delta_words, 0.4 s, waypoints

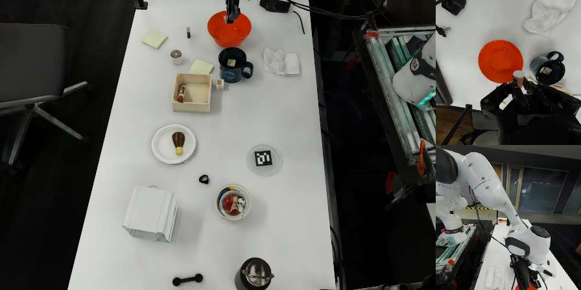R 44 852 947, -10 100 2, 17 3 -98, 21. Camera 1012, 0 89 45, 100 0 0

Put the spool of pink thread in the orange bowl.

R left 6 down 64 away 56 tipnear 3 ccw 2 tipleft 2 close 21
